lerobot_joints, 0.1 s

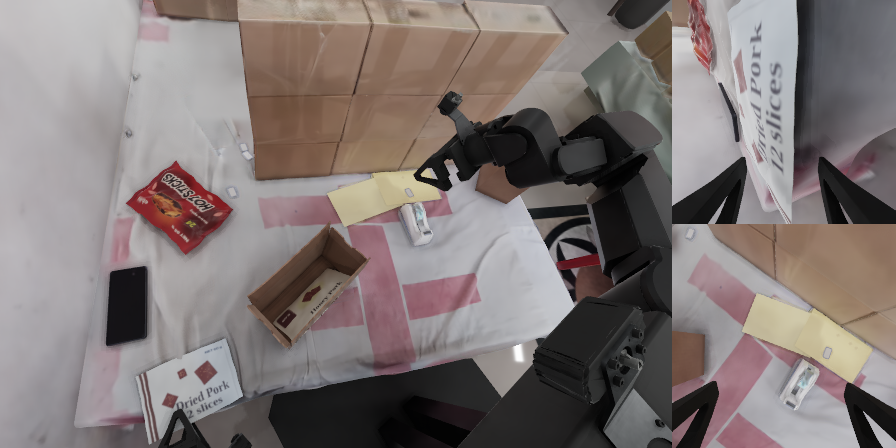R joints -73 56 70 -137 -63 -66 89, 481 -222 272, 46 9 -88, 20 -98 0, 99. L joints 29 -81 -110 103 -28 45 -28, 352 408 7, 85 -14 -50, -50 8 -86, 55. Torso joints 220. Base. Camera 338 208 711, 27 -37 -89, -56 -81 17
{"right_j1.pos": -73.4, "right_j2.pos": 55.7, "right_j3.pos": 70.3, "right_j4.pos": -137.2, "right_j5.pos": -63.2, "right_j6.pos": -66.1, "right_j7.pos": 89.0, "right_grip.pos": 99, "left_j1.pos": 28.6, "left_j2.pos": -81.4, "left_j3.pos": -110.5, "left_j4.pos": 103.0, "left_j5.pos": -27.6, "left_j6.pos": 45.5, "left_j7.pos": -28.5, "left_grip.pos": 55, "t1.pos": 220.0, "forward.pos": 0.0, "left.pos": 0.0, "turn_left.pos": 0.0}

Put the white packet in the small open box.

{"right_j1.pos": -73.4, "right_j2.pos": 55.7, "right_j3.pos": 70.3, "right_j4.pos": -137.2, "right_j5.pos": -63.2, "right_j6.pos": -66.1, "right_j7.pos": 89.0, "right_grip.pos": 99, "left_j1.pos": 28.6, "left_j2.pos": -81.4, "left_j3.pos": -110.4, "left_j4.pos": 103.1, "left_j5.pos": -27.6, "left_j6.pos": 45.4, "left_j7.pos": -28.5, "left_grip.pos": 13, "t1.pos": 220.0, "forward.pos": 0.0, "left.pos": 0.0, "turn_left.pos": 0.0}
